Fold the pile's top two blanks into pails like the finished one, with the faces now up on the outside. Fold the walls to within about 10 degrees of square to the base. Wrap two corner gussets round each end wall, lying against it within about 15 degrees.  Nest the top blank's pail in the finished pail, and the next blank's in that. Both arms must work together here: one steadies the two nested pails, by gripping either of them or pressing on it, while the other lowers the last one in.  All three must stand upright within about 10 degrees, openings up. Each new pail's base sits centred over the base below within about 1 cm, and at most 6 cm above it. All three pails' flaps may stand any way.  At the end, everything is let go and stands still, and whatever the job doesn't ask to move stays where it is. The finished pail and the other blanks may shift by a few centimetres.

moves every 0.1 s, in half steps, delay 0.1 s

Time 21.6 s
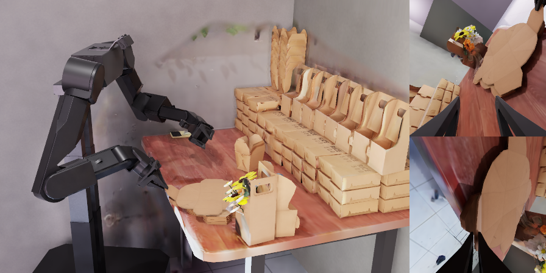C520 R465699648571570499570429494010e384664586 L501674704527514405444583496044e429655799

R500492502
R501488506
R499490506
R499490506
R508492503501498494500
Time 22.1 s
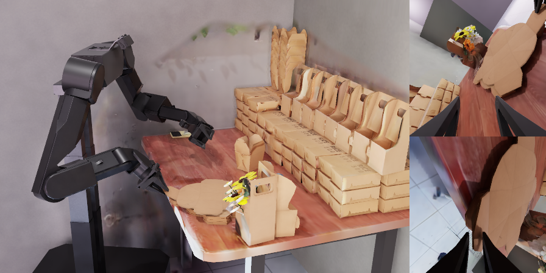C520 R464700647571571498571429495017e384664586 L501674704527514405444583496044e429655799

R516496502501498490500
R518502496497500490500
R508508497
R508510497496500498500
R514508499497500494500
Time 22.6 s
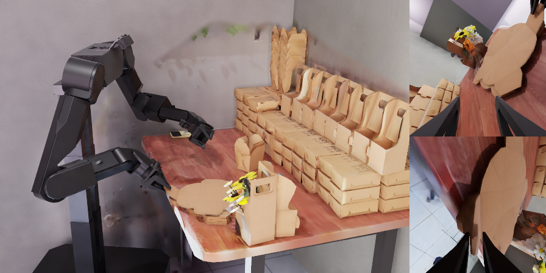C520 R467699648575566499566425494017e384664586 L501674704527514405444583496044e429655799

R520506498497500492500
R518508498497500494500
R512506501498500496483
R506506501498500498483
R504504502498500500493
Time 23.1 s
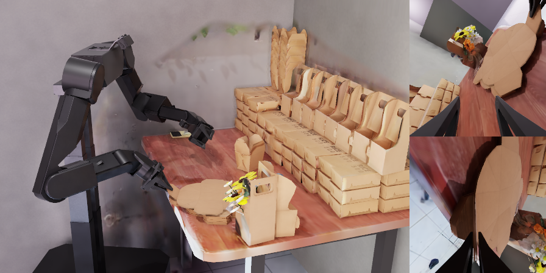C520 R469699647578563499563422495005e385664586 L501674704527514405444583496044e429655799

R506504501
R506504503
R506502501
R504502502
hold
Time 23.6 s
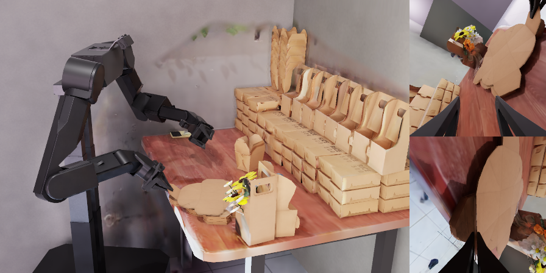C520 R470699648578563498563422495003e385664586 L501674704527514405444583496044e429655799

hold
hold
hold
hold
R504472504500496500497 L500504498
R513442505500494502497 L500506496
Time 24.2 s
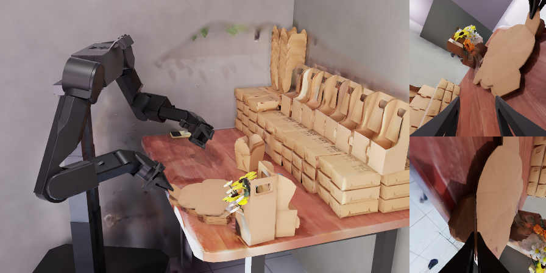C520 R470699648577564498563423496003e386665586 L501674704527514405444583496044e429655799

R519424504502494500497 L500510496
R530410499503494494497 L502512496
R532408501502492496497 L499512492
R534412501502492496497 L499512490
R541410504503490494497 L499510486
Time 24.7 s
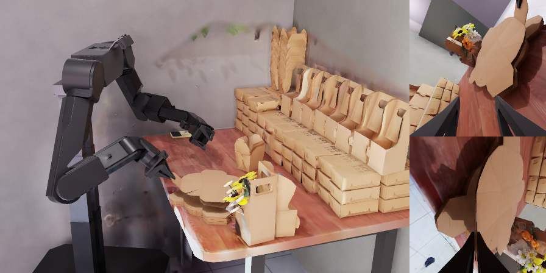C520 R473686650572569504569427502003e395665585 L501675705527515405444583497044e429655799

R537416504502490498497 L501510486
R536420500502492496497 L501508486
R528442499503496492497 L501506488
R518458498502496496497 L501504488
R512464499500496500497 L499502488
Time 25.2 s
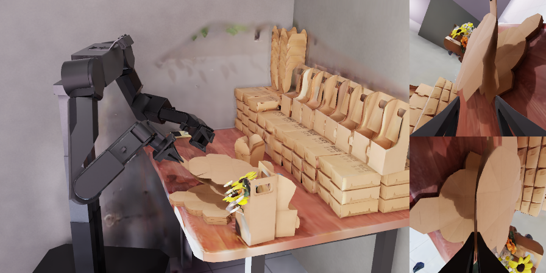C520 R479672652570570511570429507003e409664586 L501677704527515405444582497044e430656798

R524456498500498496497 L499502488
R520464498502498498497 L499502488
R514474499502498498497 L501504488
R514478495500498498497 L501504488
R512482495 L501502490
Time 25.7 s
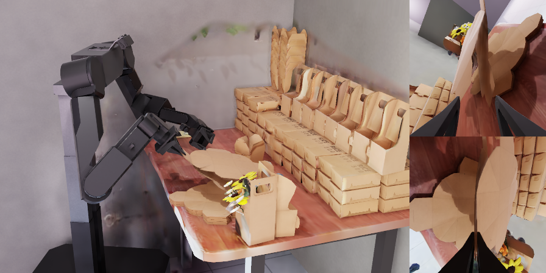C520 R481665653569570515570429510003e416663585 L501678703527515405444582497044e430656797

R513482493498500500497 L499500490
R510484495e528472475 L499502490
R512486495e525470471 L499502492
R501496490 L500502496
R496504484
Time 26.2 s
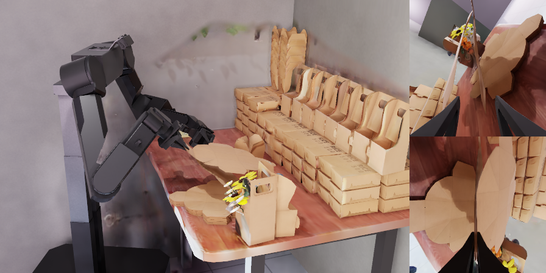C520 R484661655570570516569429510003e423659584 L501678702527514405443582496044e430657797

R497504488
R497504488
R497504488
R497502490
R498502496
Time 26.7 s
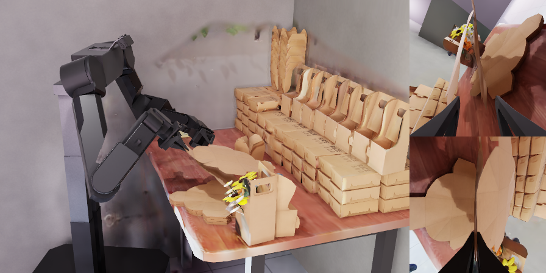C520 R484661653569570515570429511003e423658583 L501678702527514405444582496044e430657796

hold
hold
hold
hold
hold
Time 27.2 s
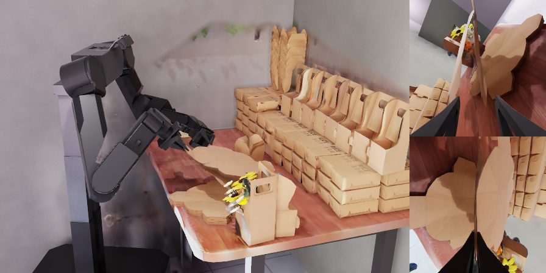C520 R484661653569570515570429511003e423658582 L501678702527514405444582496044e430657796

hold
hold
hold
hold
hold
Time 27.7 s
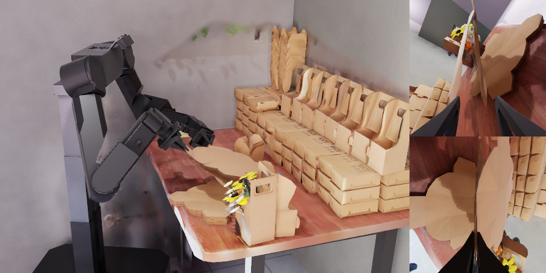C520 R484661653569570515570429511003e423658582 L501678702527514405444582496044e430657796

hold
hold
hold
hold
hold
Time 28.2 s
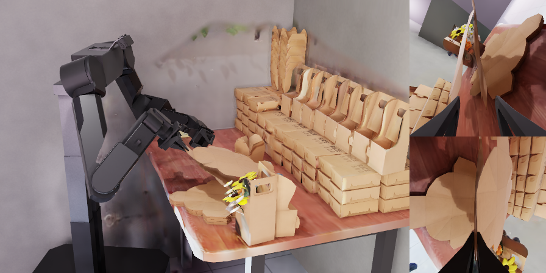C520 R484661653569571515570429511003e423658582 L501678702527514405444582496044e430657796

hold
hold
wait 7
L510492497499498486500
L520486496497496472500
L520484494495498470493
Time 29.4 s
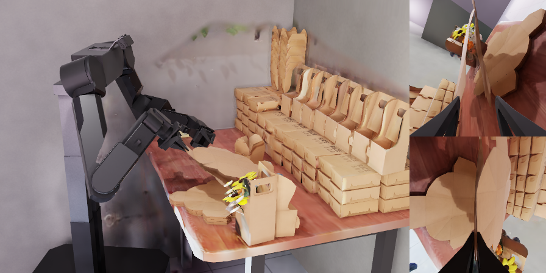C520 R484661653569571515570429511003e423658582 L503677702529511405451587496044e430657796

L520488494495498472493
L522488496495496472493
L524486496495496470500
L516492498498498484500
L508500503
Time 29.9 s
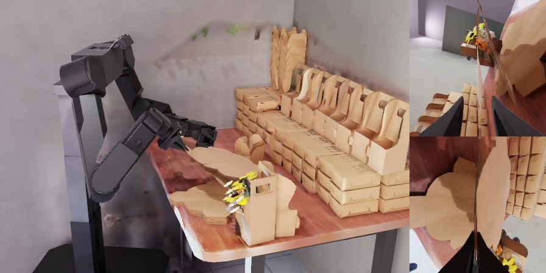C520 R484661653569571515570429511003e423658582 L507673700532499405475597491035e431661792

L502498504
L502498504
L502498504
L502498504
L502498504
L502498504
L500498504
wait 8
L513512485494500501500
L525522467490502503500
L531520445492500505491
L519506432494502503491
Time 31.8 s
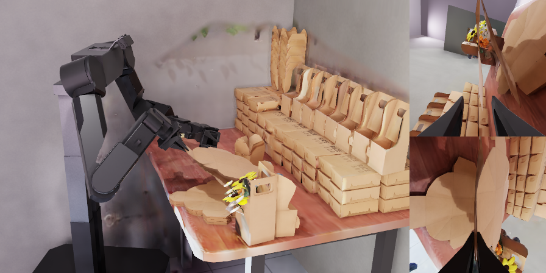C520 R484661653569571515570429511003e423658582 L511675698532497405475596489033e433662789

L510500441498502500495
L509502453
L503502466
L501502468498502500494
L503502468498502500494
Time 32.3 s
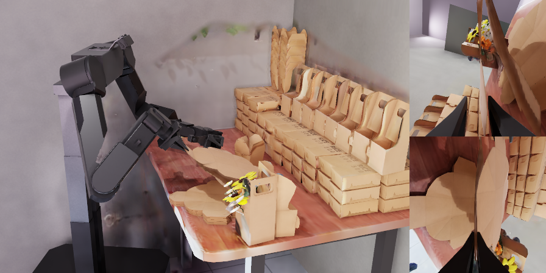C520 R484661653569571515570429511003e423658582 L514674690532496405475596487025e438665782

L503500466
L503500466
L503502468
L501502472
L499500472498502500492
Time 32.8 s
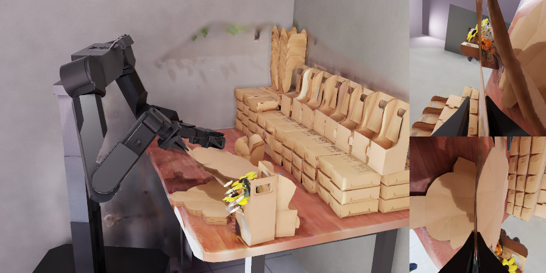C520 R484661653569571515570429511003e423658582 L516674686532496405475596487020e439665779

L499500474498502500492
L498502476498502500483
L496500478500502500488
L496500482
L496498482
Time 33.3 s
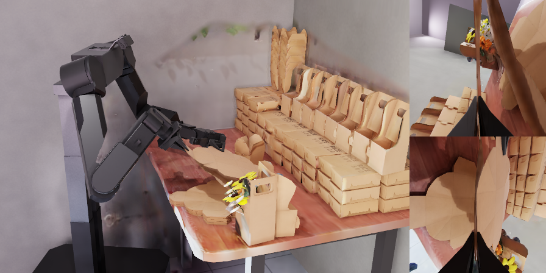C520 R484661653569571515570429511003e423658582 L516675685532496405475596487002e440666778

L496496484
L496496482
L496498484
L497498488
L497498490
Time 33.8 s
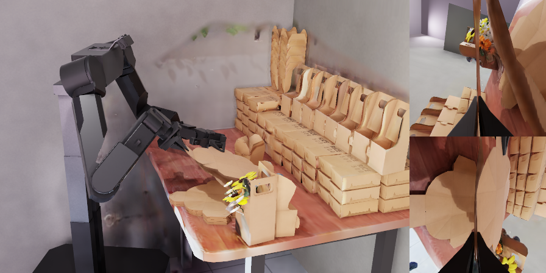C520 R484662652569571514570429511003e423658582 L516675684532496405475596488002e441666778

L497498492
L497498492
L497498494
L495498494
L495498494
L496498496
L496498496
L496498496
L496498496
L498498496
L498498496
L498498496
L498498496
L498498496
R500500500502498500514 L496498496
R500500500502498500511 L498498496
R502500496500502500508 L498498498
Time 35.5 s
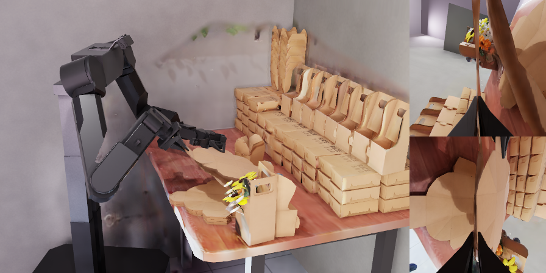C520 R484662653569571516570429511009e422658582 L515675682531496405474596487002e441666777

R501500494 L512502517
L514504525
L512504521
L513510549
L513518575
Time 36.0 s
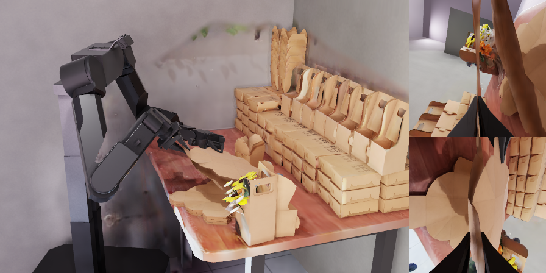C520 R484662653569571516570429511013e423658582 L514674681530495405475596487002e441666777

L513526591
Re509484485 L510534585502496504499
Re510480483 L502534564503496506499
R498502496496498498486 L501506534503496506499
R506494495498500496486 L497480514
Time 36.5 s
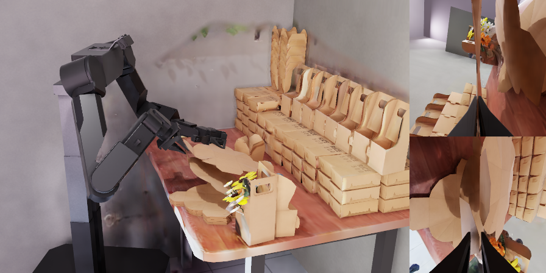C520 R483663653568571516571430510008e423657581 L517676697531495405475596487002e439663784

R502494500 L497466506
R502494500e515480485 L496464504
Re514478483 L498474504
L499476506
L501478506
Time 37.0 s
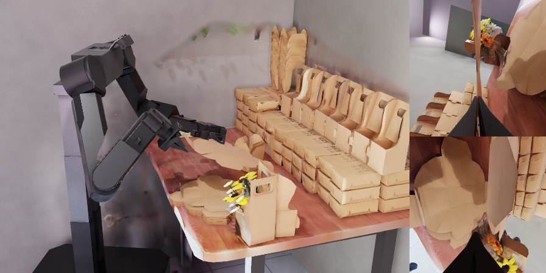C520 R484662652569571515570429511000e424654578 L516671697531496405474596487002e438661787

R498500504 L503478506
R498502504 L503478506
Re513484489 L503476506
Re513480487 L503480506
R501500494 L503486506
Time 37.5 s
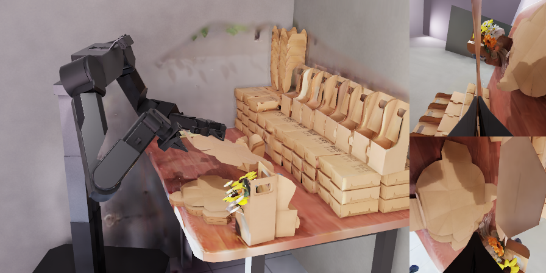C520 R484662653569571516570429510000e425653578 L516668697531496405474596487002e439660788

R502498496 L503492506
L503494506
L505494506
L502496504
L502498502
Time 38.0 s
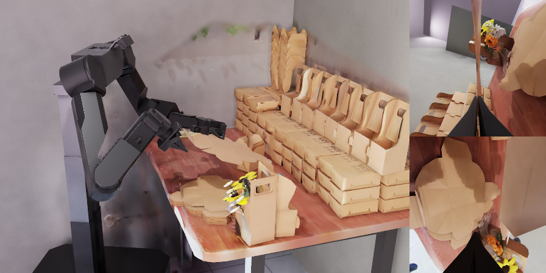C520 R484662653569570515570429510000e426652577 L516667698531496405474596487002e439660788

hold
hold
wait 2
R486482499500500500520 L512512495504498496499
R474468499500500500520 L521522490505496491499
R474462501500498498517 L525528486507496493499
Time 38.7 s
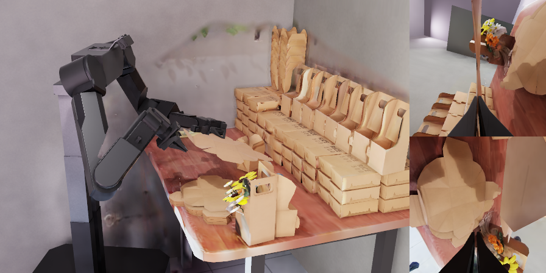C520 R482660652569571515570430510010e427651576 L518666698532496405478597488002e439660788

R486476503500498500510e521472486 L505524469506496495499
R499488506500498500508e525472488 L488510457504498496499
R500494504498498500505 L479504454504500496499
R499500506 L478502462
R499498508502500500508 L476502464500504498499
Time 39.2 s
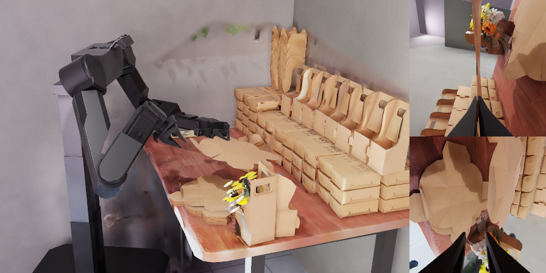C520 R480655653569571515570429511025e431646574 L522668697538500407485599494002e441660787

R499496510502500500508e522478494 L478504464500502498499
R499496510502498500506e527472491 L476506460502504498499
R502496504 L476506458502504498499
R502498500 L476506460502502498499
R500498504 L479506466
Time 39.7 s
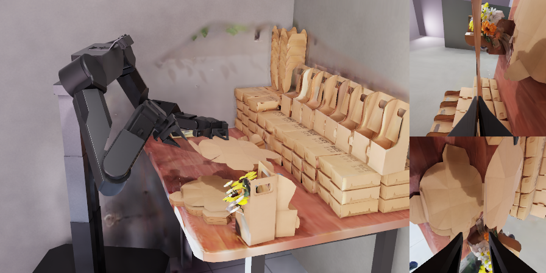C520 R480655654569570516570429511033e434642572 L521666694540501408490599497002e441661786

R503498506e516486498 L477508470496504502499
R499500506e514488499 L480512476498504504499
L480514476498504504499
L482514478498504504499
L482514478498504504499
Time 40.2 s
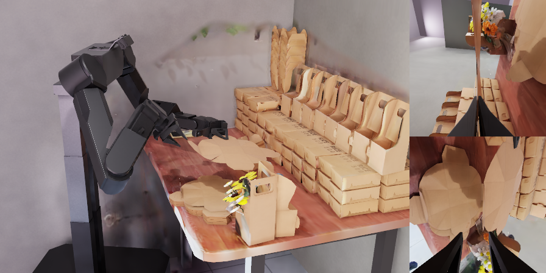C520 R480654654569570516570429511033e436640572 L520666692540501408491600497002e441661785

L484512481
L491508491
L498502496
hold
hold
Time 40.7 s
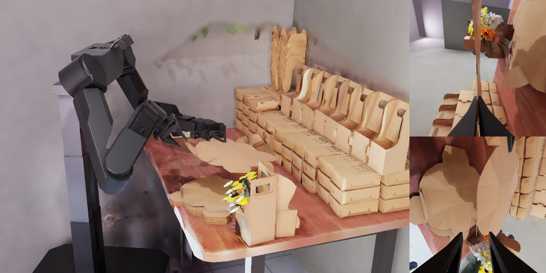C520 R480654654569570516570429511033e436641572 L518667690538501408489599496002e440662784

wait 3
R515514507500500500493
R525526512500500500493
R527536511498502504495
R519534514499502506500e517502510
R515528515501500506488e517496506
R517522506498498502488
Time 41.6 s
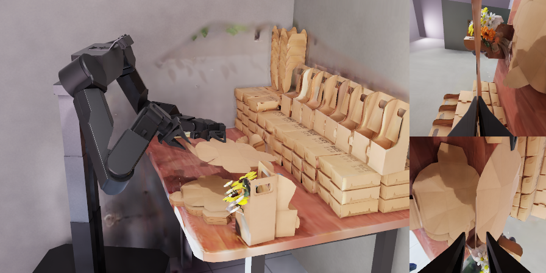C520 R484659656569570515570429511024e436642573 L518667690538501408489599496002e440662784

R524514500500502500493
R518516502
R516516502
R515518505
R515516507e515494505
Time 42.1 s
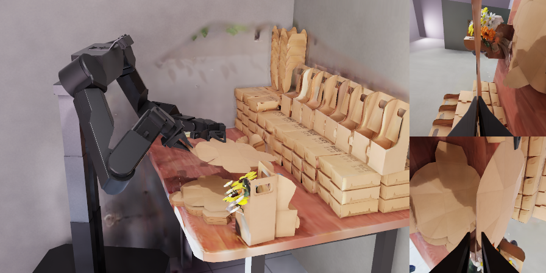C520 R487661656570570515569429511014e437641573 L518667690538501408489599496002e440662784

R511512507500500502486e517492504
R509506505498500500486
R508502501
R504506502
R504504502
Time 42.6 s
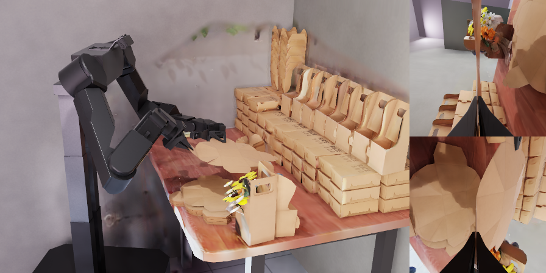C520 R488662657570570516570429510001e438640573 L518667690539501408489599496002e441662784

R504504502
R504506502
R502506502
R502504502
hold
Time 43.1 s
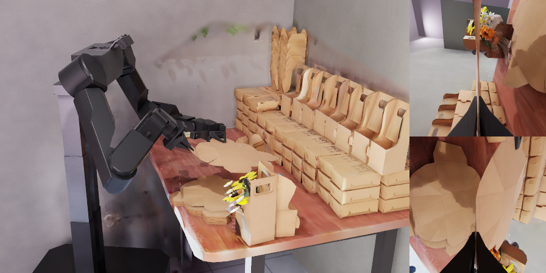C520 R489663657570570515570429510001e439640574 L518668690539501408489599497002e441662784

hold
hold
hold
L498496500498500498514
L498494500498502498507
L501498494500500500505
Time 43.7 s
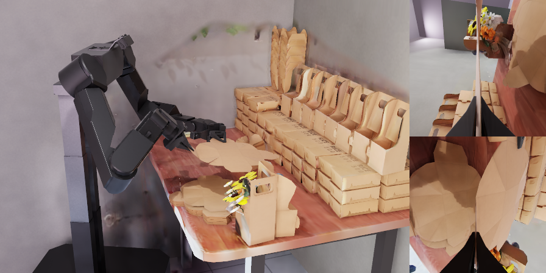C520 R489663657569571515570429511001e439640574 L518667690538500407490599496007e441662784

R500494500 L507506491
R500494500 L503504492
R500494498 L504506496500500502492
R500494498 L504508502502500500492
L504508502
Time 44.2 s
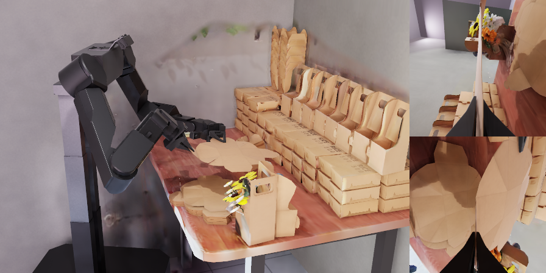C520 R489663657569571515570429510001e439641574 L518667688538500408489599495003e441663783

L504504502
L504504502
L504504502
L504504502
L504504502
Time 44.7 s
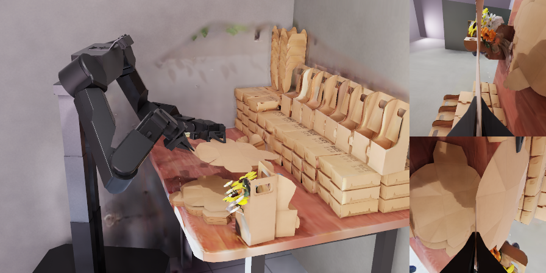C520 R489663657569571515570429510001e439640574 L518667688538500408489599496002e441663783

hold
hold
hold
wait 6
R502498500514496495499 L498482502500494500499
R506496497529494491499 L496466504502488500499
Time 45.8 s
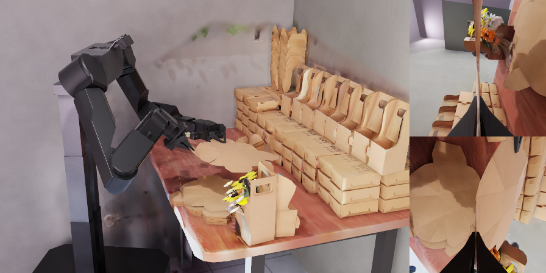C520 R490662657570569517569428510001e438640573 L519668689539501408489599496002e441662783

R501502492535496492498 L486450503502490496499
R502502496535496491499 L480448506499492494498
R502506502535498492499 L483452508500490496499
R504512504536498496499 L481464508500490498498
R507514507536498498499 L479470508500490500498
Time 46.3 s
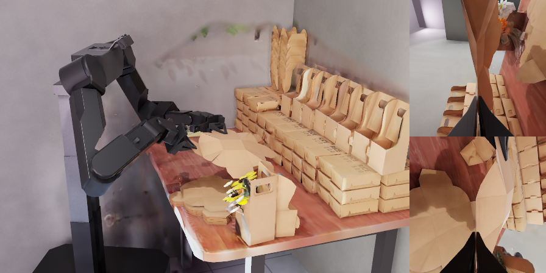C520 R491661658575553541561422489001e425640567 L519657689549500413493600496002e440662784

R509514509536500498499 L479476508502488500498
R511514513536502498499 L481476508502488500498
R512514517534502499499 L481482510502488500498
R512512525536502500499 L483482514502488498498
R513510531538504502499 L485484514502486498499
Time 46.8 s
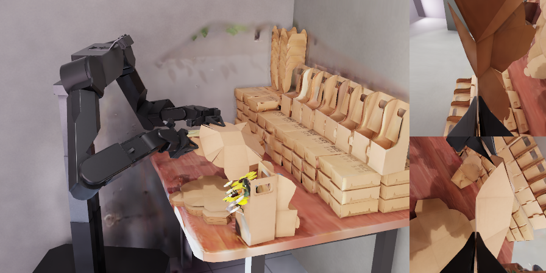C520 R493661663575534557559427465001e417645568 L518650690559500419494600496002e438663785

R513510533539504506499 L485488512504486500498
R513508535539504508499 L485492512502486500499
R513502533539506508499e485554548 L487492509502486498499
R511502533539508510499e483554552 L487498509502486500499
R513498535537510512499 L489500509502484502499
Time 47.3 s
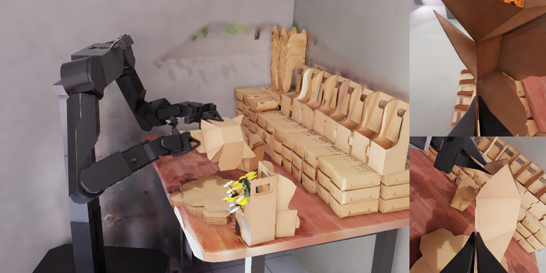C520 R495660672575516565561446442001e415655576 L516646691568500427498600498002e436664785

R513498535536508515499 L489500511502484500499
R513494531534508515499 L489500511500486500499
R511496525527508513499 L491506511500486502499
R508498519521506512499 L491508511502488502499
R507502509513504509499 L493508509500492502499
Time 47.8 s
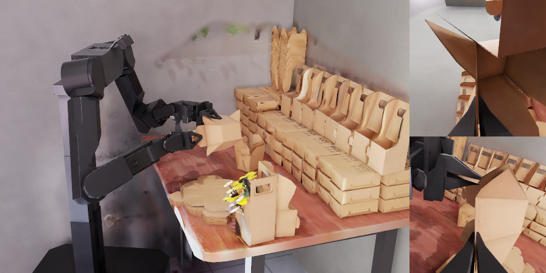C520 R496657680576506564563471428001e414664587 L514644692576499435500600499002e434666783

R507502507511504507499 L495510509500494502499
R507502507511506509499 L495510509500494502499
R507498511513506511499 L495510511502492502499
R507498511513504511499 L495510511502492502499
R507498507513506509499 L495510509502492502499
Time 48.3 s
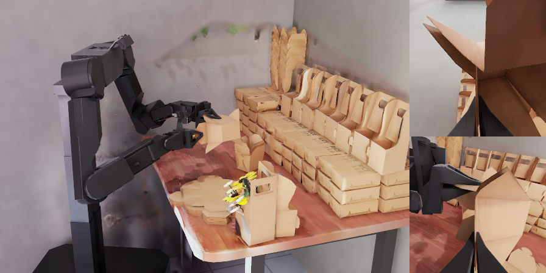C520 R497655683577504564563482425001e414667591 L514644693579499438500600499002e432667782

R507502505511506507499 L495510507500492502499
R504506502507504505499 L495512507
R504508498 L494512505
R504508498 L496512504
R504508496 L496512504
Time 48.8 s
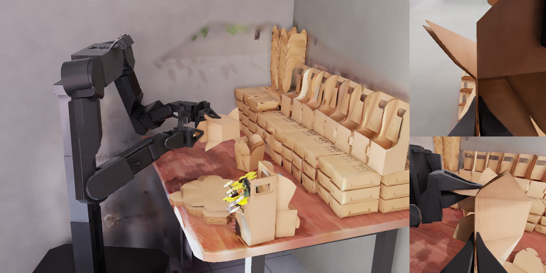C520 R497654684578503563563487423001e413669594 L514644693581499441501600499002e432667781

R504508496 L496510504
R504504498 L498508504
R506500497 L500502504
R506498495
R506500495
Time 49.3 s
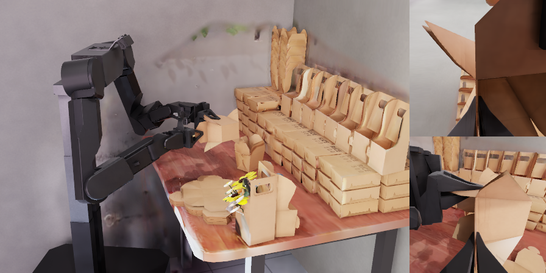C520 R497655685578504563563489423001e413669594 L513645693581500441500600499002e431668781

R506500495
R504500496
R504500496
R504500496
R504500496
R504500496
R504500496500502500514
R504500496500502500513
R500500498500500500510
R489504511
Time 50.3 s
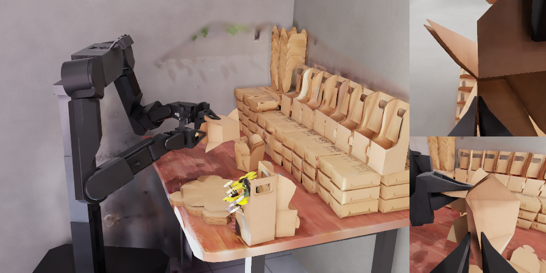C520 R499655682580503560560489421013e412669594 L514645694581500442499600499002e430668781

R489502511
R491502511
R480528498502498500500
R469554489506498499500
R460586480505500506500
R472578479497502506500
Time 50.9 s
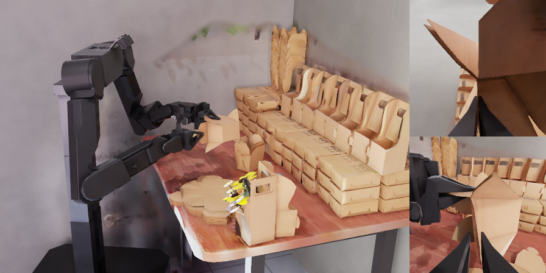C520 R495659681579497561561492421013e409670594 L514645694581500442499600499002e430668781

R494572478495502507500
R510568481
R520590474494500505500
R514570477492500505500
R535548491494502505500
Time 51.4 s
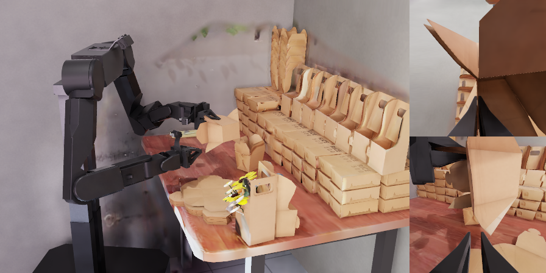C520 R495673678579498561560492421013e405669593 L514645694581500442499600499002e430668781

R555528509
R578524516
R544476522500500500487
R506436518500498502486
R483408510
